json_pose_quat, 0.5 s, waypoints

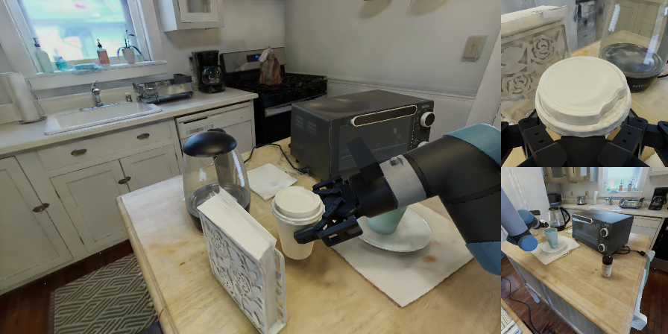R 536 195 100, 64 59 -50, 68 -73 0, 79. Camera 310 470 400, 71 -53 -47, -63 -78 -6
{"arm": {"position": [0.536, 0.195, 0.100], "rotation": [0.181, -0.806, -0.318, -0.466], "gripper": 0.079}}

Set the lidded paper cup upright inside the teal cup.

{"arm": {"position": [0.523, 0.076, 0.208], "rotation": [0.159, -0.823, -0.286, -0.464]}}
